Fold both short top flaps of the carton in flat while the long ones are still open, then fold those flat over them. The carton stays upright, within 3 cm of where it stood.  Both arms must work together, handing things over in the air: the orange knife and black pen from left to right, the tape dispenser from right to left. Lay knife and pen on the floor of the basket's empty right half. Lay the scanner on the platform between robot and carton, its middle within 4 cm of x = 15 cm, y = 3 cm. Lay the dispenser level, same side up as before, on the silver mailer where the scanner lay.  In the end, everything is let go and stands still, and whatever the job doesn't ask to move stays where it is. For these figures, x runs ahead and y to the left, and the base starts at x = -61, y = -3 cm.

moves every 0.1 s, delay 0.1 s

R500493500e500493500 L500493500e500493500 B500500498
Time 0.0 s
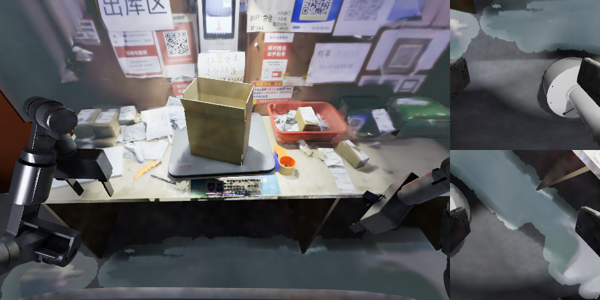C544 R605647334497597525578487561094e635633284 L391644356499600501600501497094e379622308 E500543

R499485502e500486501 L498486500e500485501
R499481503e499481498 L497483500e500481499
R499480502e499479497 L497481500e500479498
R499480502e499481499 L497481500e500480500
R500481502e498481496 L497482500e500480498
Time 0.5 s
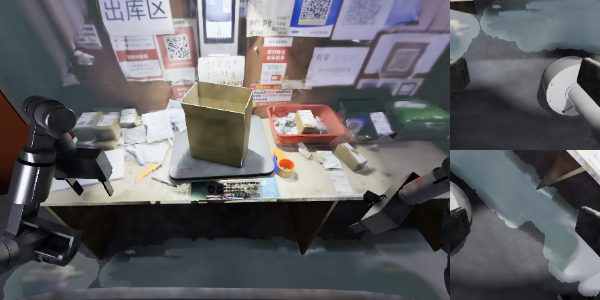C543 R607648332497597524578487561094e637635283 L393645353500600501600500497094e381624306 E500543

R499480502e498479495 L498481500e500478498
R499481502e499480498 L498481500e500480499
R499481502e499480496 L497482500e501479497
R499480501e498479495 L497481500e500478497
R499480502e499480498 L498481500e500479498
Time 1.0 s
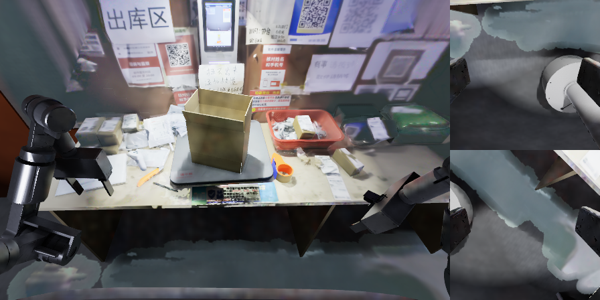C543 R605647331497597524578487561094e636634283 L391644351500600501600500497094e379623304 E500543

R499481503e498480495 L497482500e500479497
R499480502e498478494 L497481500e500478496
R499480502e499479496 L497481500e500479498
R499481502e498479494 L497483500e501479496
R499480502e498478493 L497481500e501478496
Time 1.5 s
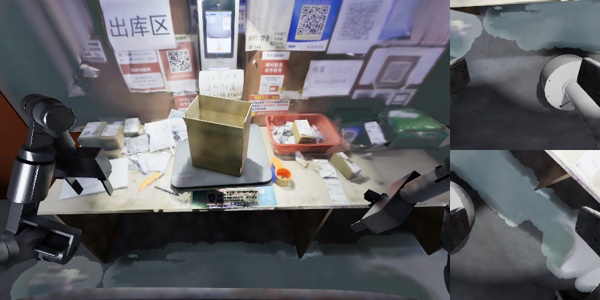C543 R606647335498597524579487560094e636635286 L393644358500600501600500496094e380624312 E500543

R499480502e498479496 L497481499e500479497
R499481502e498479493 L498483499e500479495
R499480502e498478492 L498481500e501477496
R499480502e498479495 L497481500e501478497
R499480502e499480497 L497481500e500479499
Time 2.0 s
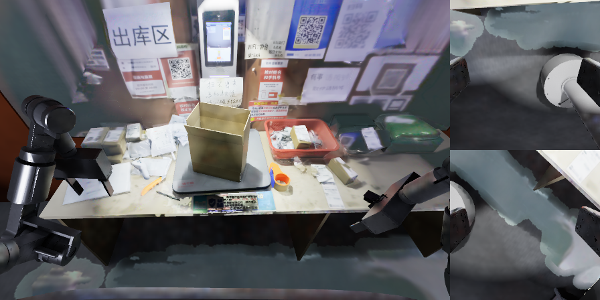C543 R609648335498597524578487561094e640635286 L395645356499600501600501497094e383624309 E500543

R499481502e499480494 L497482500e500479497
R499480502e498479494 L498481500e500477497
R499480502e499480496 L498481500e500479498
R499480502e499481499 L497481500e500480500
R499481502e499481496 L497482500e500480498
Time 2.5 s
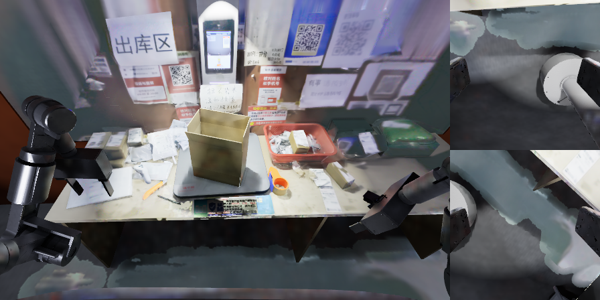C543 R605650333497597524578487561094e635637284 L391646355500600501600500497094e379626308 E500543

R499480502e499479495 L497481500e500478498
R499488502e499487498 L497488500e500487499
R499495502e498494495 L497496500e501493497
R499498502e498496493 L498499500e501495496
R499497502e499497498 L498498500e500497499
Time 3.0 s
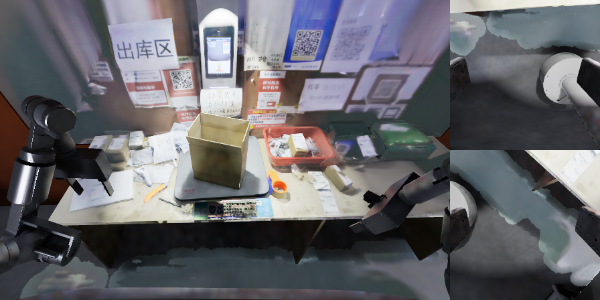C543 R605645334498597524578487561094e635632284 L391642356500600501600500496094e379622309 E500543

R499498502e499499502 L497499500e499499501
R499498502 L497499500
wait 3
B505499501
B510497503
B514496505
B517495506
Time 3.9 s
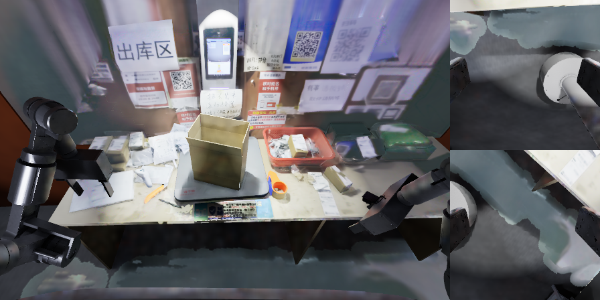C543 R609653335498597524578487561094e639639284 L395649356499600500600501497094e383628308 E500543

B518494506
B519494506
B519494506
B519495506
B519495506
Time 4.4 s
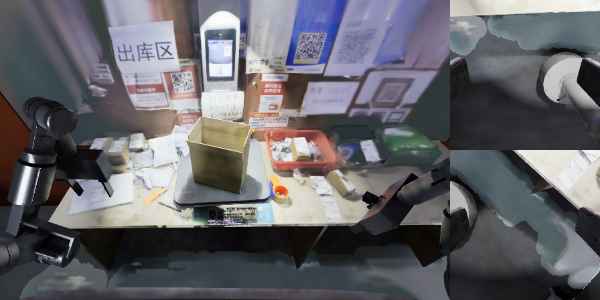C542 R605649339498597524578487561094e635635289 L392645362499600500600501496094e380625314 E500543

B518495506
B518494506
B518494506
B518494506
B519494506
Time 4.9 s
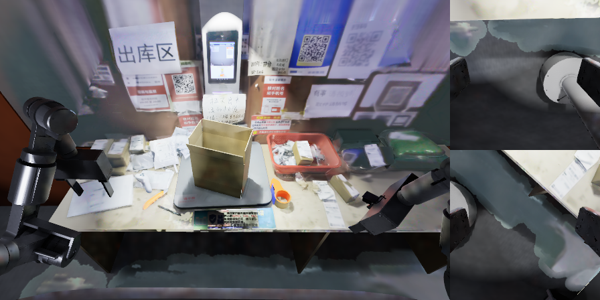C543 R606652337498597524578487561094e636638287 L392649358499600500600501497094e380628311 E500543

B519495507
B519495507
B518495506
B518494506
B518494506
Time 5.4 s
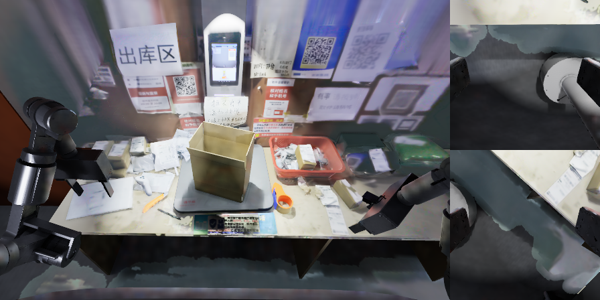C543 R606653338498597524578487561094e636640287 L393650360499600500600501497094e381629313 E500543

B518494506
B519494506
B519494507
B519494507
B519495506
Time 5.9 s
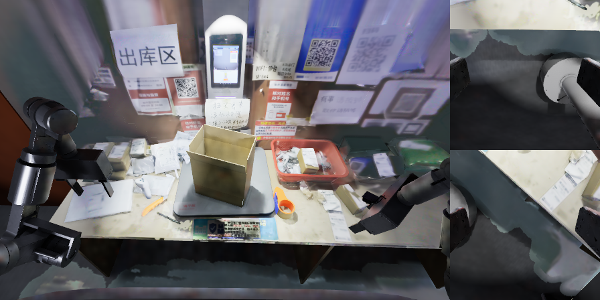C543 R604652337497597524578487561094e635638287 L390648358499600500600501498094e379627310 E500543

B518495506
B518495506
B518494506
B518494506
B518494506
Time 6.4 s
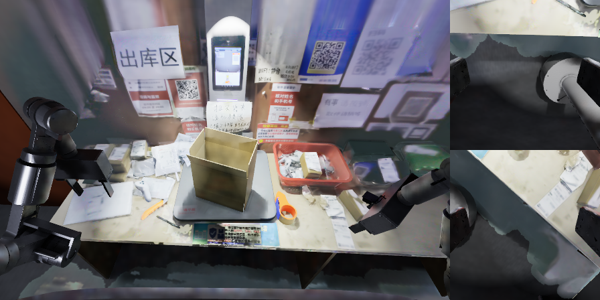C543 R609654335498597524578487561094e639641285 L395651357499600500600501497094e383630309 E500543

B519494506
B519495507
B519495506
B519495506
B518494507
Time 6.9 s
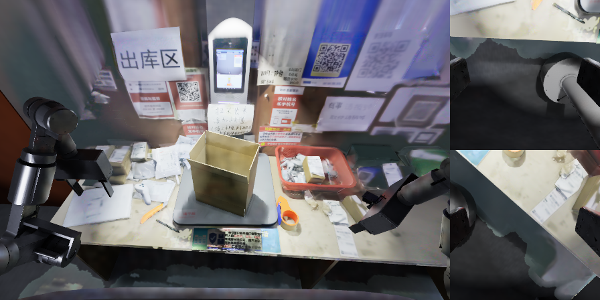C543 R608652336497597524578487561094e638639286 L394649356499600500600501497094e382628309 E500543

B518494506
B518494506
B518494506
B518494506
B518494507
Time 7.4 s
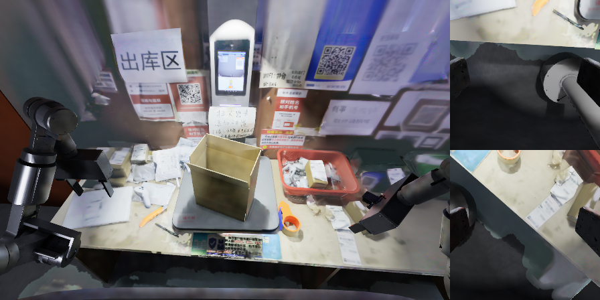C543 R604654336498597524578487561094e634641285 L390651358499600500600501497094e378630311 E500543

B519495507
B519495506
B519495506
B519494506
B518494506
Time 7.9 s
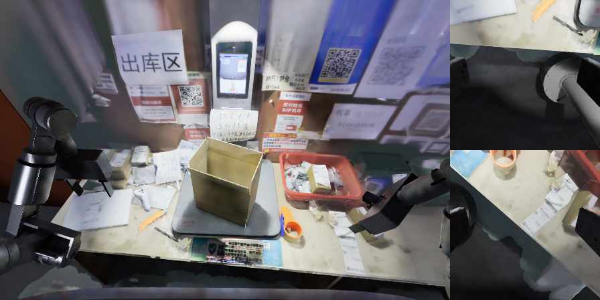C543 R606652338497597524578487562094e636639287 L392649357499600500600501498094e380628310 E500543

B518494506
B518494506
B518494506
B518494507
B518495507
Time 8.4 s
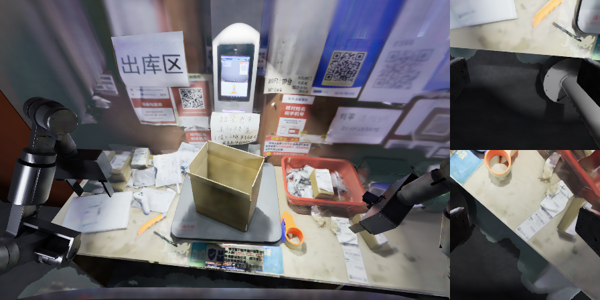C544 R607653334497597524578487562094e637639284 L393650354499600500600501498094e381629307 E500543

B518495507
B519495506
B519494506
B519494506
B518494506
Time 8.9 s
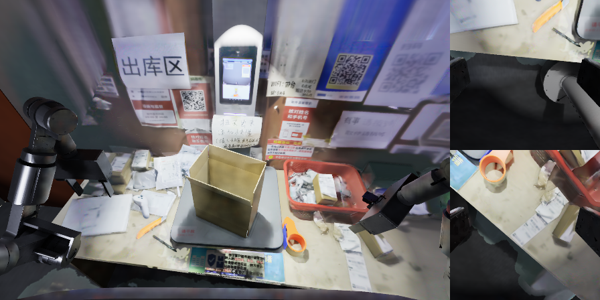C543 R609653337497597524578487561094e639639286 L395650357499600500600501497094e383629310 E500543

B518494506
B518494506
B518494506
B519494506
B519495506
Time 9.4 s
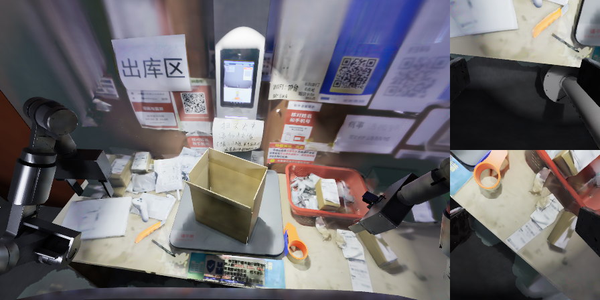C543 R607653338497597524578487562094e638639288 L393650358499600500600501498094e382629310 E500543

B519495507
B518495507
B518494507
B518494506
B518494506
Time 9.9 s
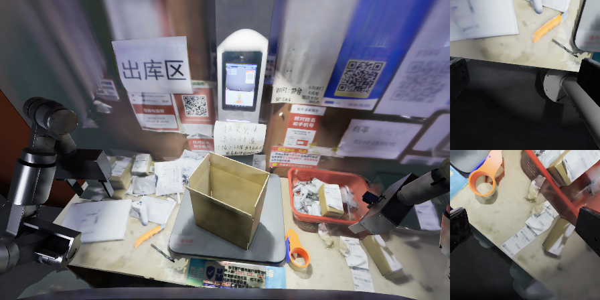C542 R608651339497597524577487563094e639637290 L394648356499600500600501499094e383627309 E500543

B518494506
B518494506
B518494506
B519494506
B519495506
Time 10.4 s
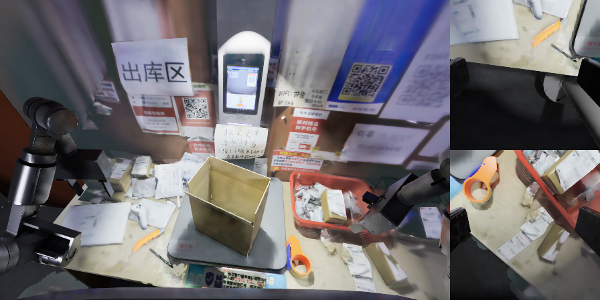C543 R603651339497597524577487562094e634637289 L389647357499600500600501499094e378626309 E500543

B519495506
B518495506
B518494507
B518494507
B518494506
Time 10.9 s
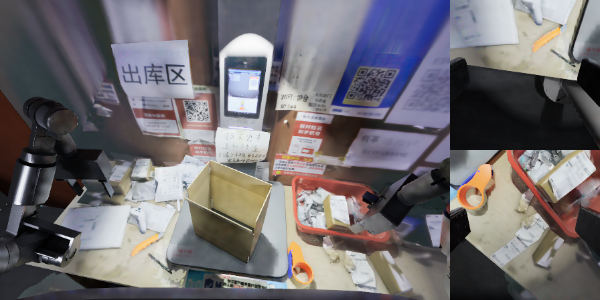C543 R606652333498597524579487560094e636638282 L392648356499600500600501496094e380628309 E500543

B518494506
B518494506
B519494506
B519494506
B519494506
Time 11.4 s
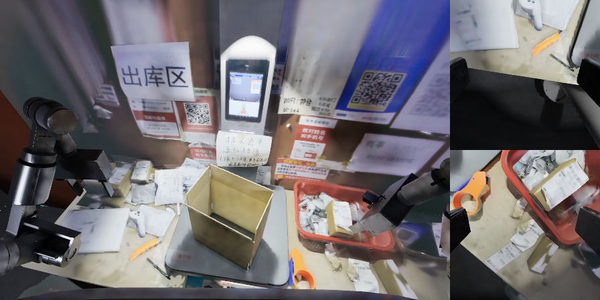C543 R607652336497597524578487561094e637639286 L393649357499600500600501497094e381628309 E500543

B518495507
B518495507
B513496505
B509497503
hold
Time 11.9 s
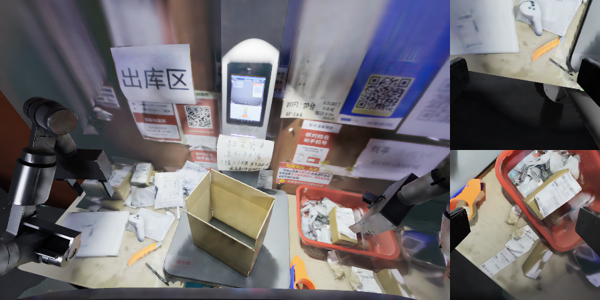C543 R611650340498597524578487561094e641637289 L398647361499600500600501497094e386626313 E500543

hold
hold
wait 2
R495499499 L506500501501504499500
R490498499500498501500 L511499502501508499500
R480497498500496502488 L522498504502517498488
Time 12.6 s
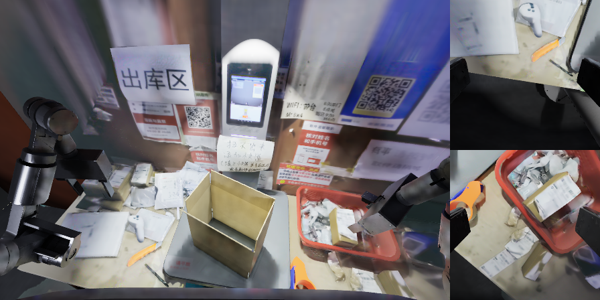C543 R606648337497597525577487562094e636635288 L395645358499600501600501493094e382624310 E500543

R473496497499496502488e492495512 L531497505504524497488
R467495497499495502485e491494515 L536497506505527497485e493494504
R467495497500494502488 L538497507504528496488e491491506
R466495497500494502485 L537496507504528496485
R466495497499494502488 L538496507504528497488
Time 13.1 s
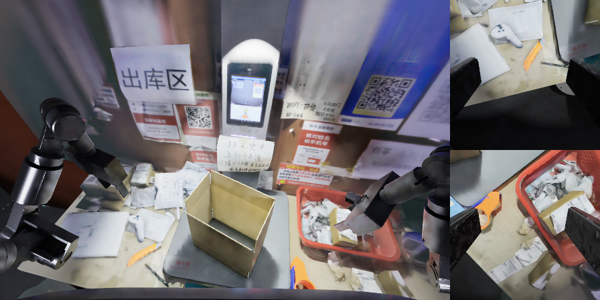C543 R590646336491597523572490569068e630634294 L414644361508599507584497446067e382622312 E500543

R465495497499495502485e486494515 L538496506504528497485
R465495497499495503488e489492514 L538496506505528496488
R466494497500494502484 L538496507505528496484
R466494496500494502487 L538496507504528496487
R465495496499494503485 L538496507504528496485
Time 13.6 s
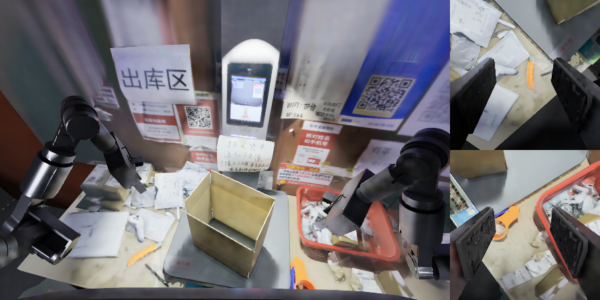C543 R571644334484597521565494576044e620632301 L434642365519598508545499410044e384618316 E500543

R466495497499495503488e486493512 L538496506504528497488
R466495497500495502485e488491513 L538496506505528497485
R466494497500494502488 L539496507505528496488
R465495497499494502485 L539496506504528496485
R466495496499494502488 L538496506504528496488
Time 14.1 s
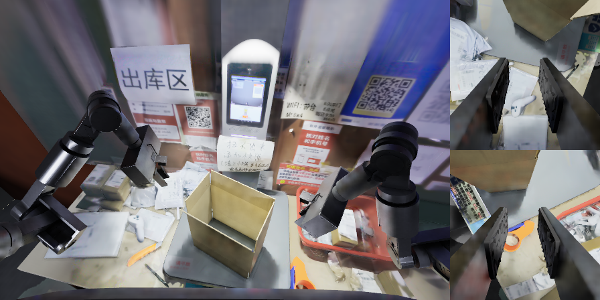C543 R554642332478596517557498582018e610629306 L454641368529596503493506400018e389612322 E500543

R467495496500495502489 L537496506504527497489
R468495497500495503492e485493508 L535496506504525497492
R477496498499496502492e492493507 L526496504503518497492
R486497499500498501495 L517497503501512498495
R493498499 L508498501501506499500
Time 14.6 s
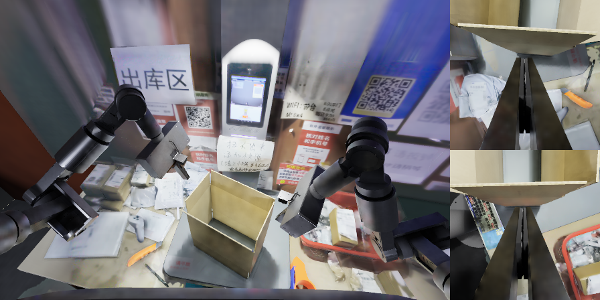C543 R540640331474595515551501586000e603628309 L469639371533594496455513411000e395606326 E500543

R498499500 L503499500
hold
hold
hold
R499507500 L501506500
R498513501 L503513499
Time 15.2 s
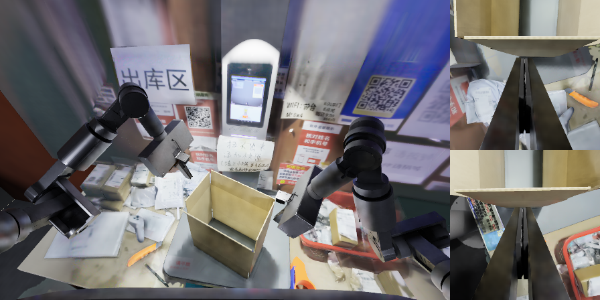C543 R539640331473595516551500586000e602628308 L471639371534594496454514412000e397606326 E500543

R493520504 L508521496499500501500
R488526507499500499500 L513527493
R482521510 L520521489499500502500
R477514513499500498500 L524515486499501503500
R475512513499499498500 L526512486498501503500
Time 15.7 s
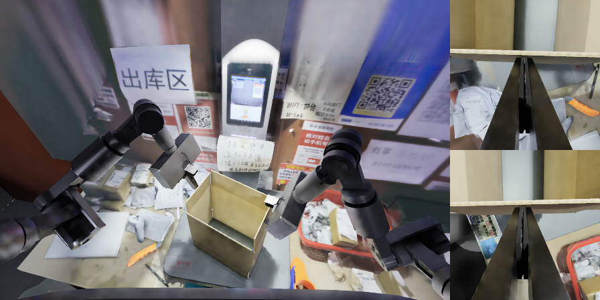C543 R532651335475596514551501586000e601631306 L478650366531595495453511412000e402610324 E500543

R475512514499500498500 L525512486498501503500
R479517512498500498500 L522517487498501504500
R482521509499500498500e483504494 L519522489498501504500
R487522506499500498500e487507491 L513522492498501503500
R491522503 L509521495499501503500
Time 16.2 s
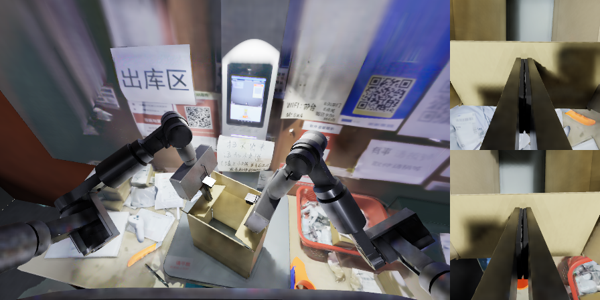C543 R522660342479597512551500586000e593630306 L488660360525596491452504412000e412611323 E500543

R496515502 L505515497e503499500
R498509500499500499500 L503509498e500498501
R499503500 L500503500
hold
R500490500 L500489500
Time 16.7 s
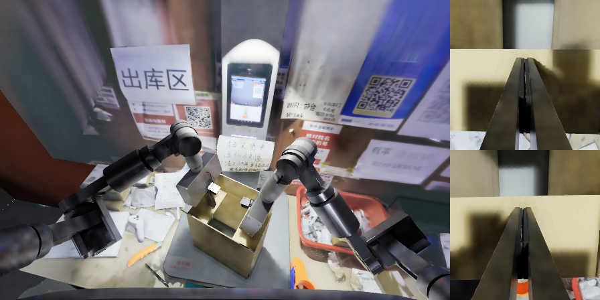C543 R521664342480597511551501586000e591631305 L490664360523597491451504413000e413611323 E500543

R500480500 L500479500
R500466501 L500463500
R500456501e481482514 L499453499
R504457510e484480515 L495455488
R508462517 L490462478
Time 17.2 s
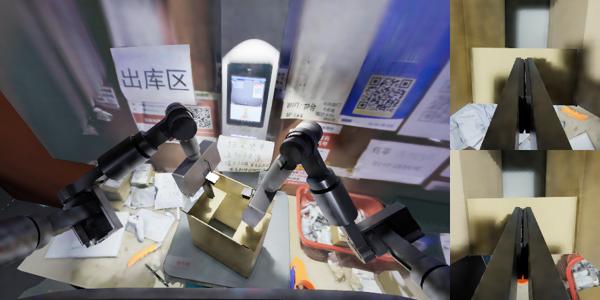C543 R521648343480597511550501586000e587625310 L489646358523597491451504413000e413607325 E500543

R511475530 L487478466
R510486539 L486491457e486514494
R510495544e502486511 L486499452e487519490
R510500545e499488508 L486501452
R509512534 L488513461
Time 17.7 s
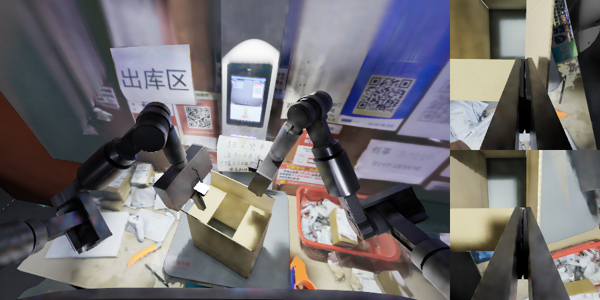C543 R527642363480597511550501586000e587616317 L482640336524597491452504413000e408612322 E500543

R508521525 L489523470
R505521513 L493523484
R502518504 L497519495e501518486
R499510497e491511490 L501510503e508511491
R497503493e487509490 L505503506
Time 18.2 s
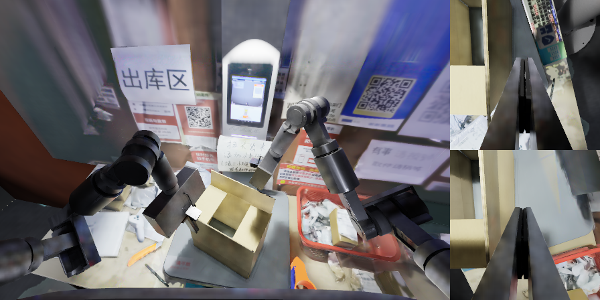C543 R529649369480597511551500586000e589617317 L479649328523597490451503413000e405621316 E500543

R491500485 L509500515
R489500481 L511500521
R488501479 L514499524
R488502478 L515499525
R488506478 L514502525
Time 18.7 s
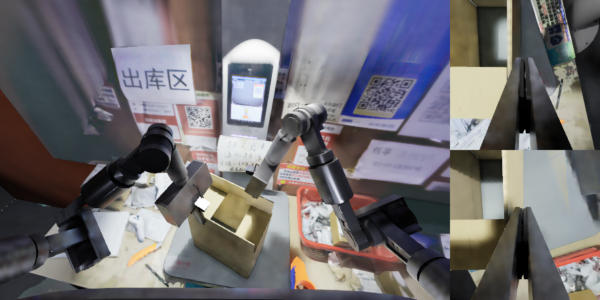C543 R524650360479597511551501586000e583622311 L485650338523597490451502413000e410618318 E500543

R488509479e488513484 L514504524
R490514481e490515483 L513510522
R490517483 L512514520
R493518487 L509518516
R495519491 L507520513
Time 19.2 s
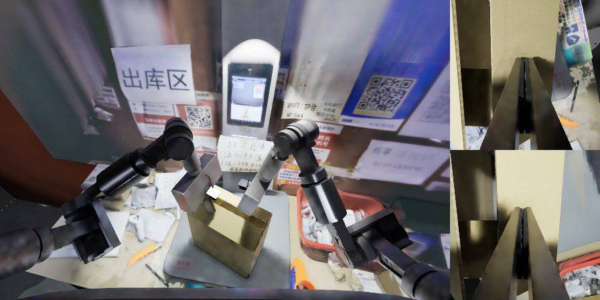C543 R519657351480597511550501586000e580629305 L491656350523597490451503413000e414614320 E500543

R497516494 L505518508
R499514496 L503515504
R500510498 L501511502
R500506499 L501507501
R500502499 L500503501
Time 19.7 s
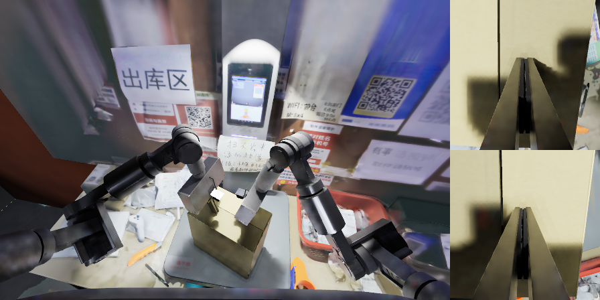C543 R518663349480597511550501586000e580632301 L493663352523597490451503413000e415615320 E500543

hold
hold
hold
R502494499 L498493499
R504487498 L496487499
R514480491502500500500 L487481499499496500500
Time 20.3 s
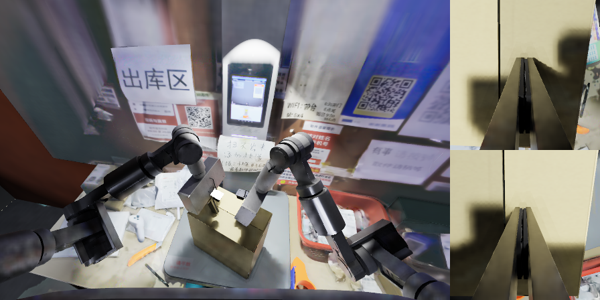C543 R518662348480597511550501587000e582633300 L493661352523597491451504413000e413616319 E500543

R524476485503501501500 L479476499499491500500
R538487478505502501514 L466484497500483501500
R548499472506502501506 L457492496500476501500
R550519470506502501505 L450506496499475501514
R548532471505502501506 L448515495499477500508
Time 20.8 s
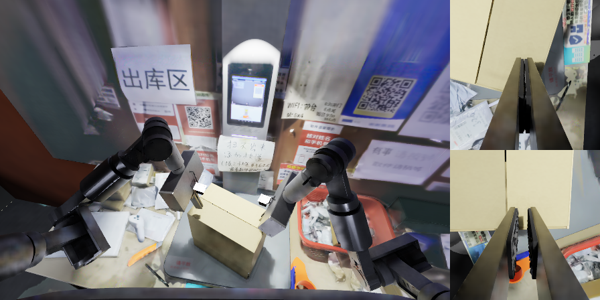C543 R538657337478595521553493585009e595640291 L475654351525597497482502402007e402621315 E500543

R547542471504502500516 L446527494499479500508
R545545472505501500513 L444535494499481500506
R544547472505501501517 L443538494499482501514
R545547472504502501513 L444538494499482500511
R529547475503502500511 L444538493499482500513
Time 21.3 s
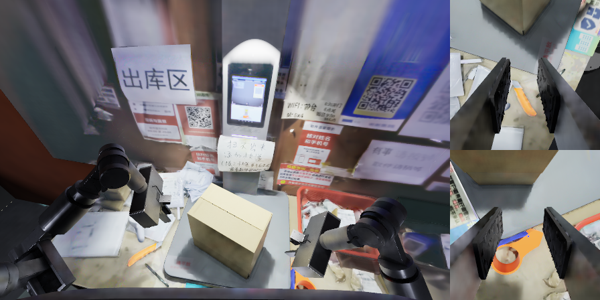C543 R560680323477592531555486583038e620652260 L446671348525597505518500402025e381635298 E500543

R513547478503501500507 L443538493499482501510
R486544484 L443538493500482500514
R468542488 L443538493500482500511
R468529494 L448541490499484501510
R478518497 L454543488499487500507
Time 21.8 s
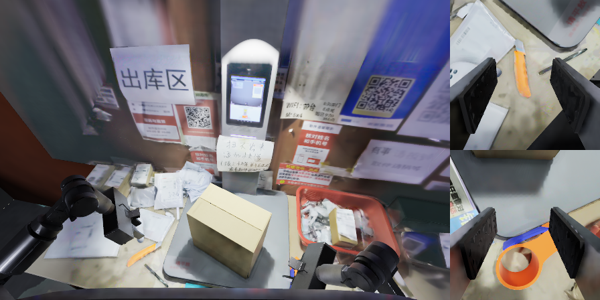C543 R554701315477592533555484582045e626655240 L417691345522597512549500413050e364643274 E500543

R489508498 L465550482499492500500
R496502499 L474555478499496500500
L485553481
L492549487
L498534494
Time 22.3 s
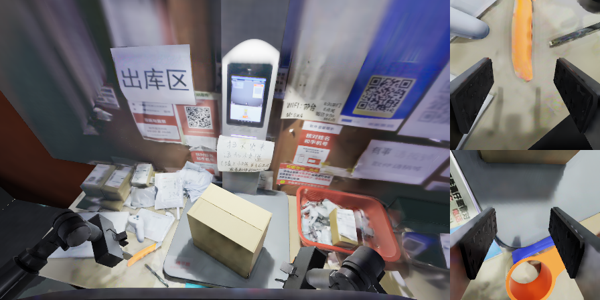C543 R551703315477592533555484582045e623656238 L405717337521597513556499417052e358646257 E500543

L501521499
Re496501496 L502509500
Re496501496
hold
hold
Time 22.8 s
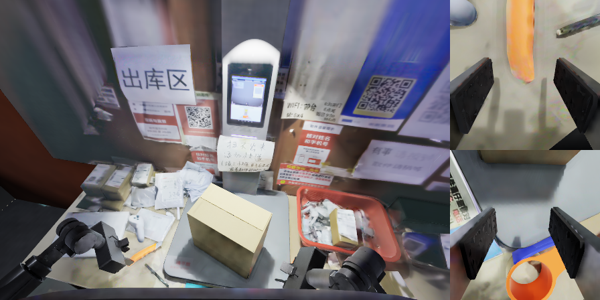C543 R551703315477591533555484582045e622656238 L405723336521597512557498418052e360647254 E500543

hold
L502506504501501501500
L504512506501502501500
L506518507
L506521507500501500500
L505517504
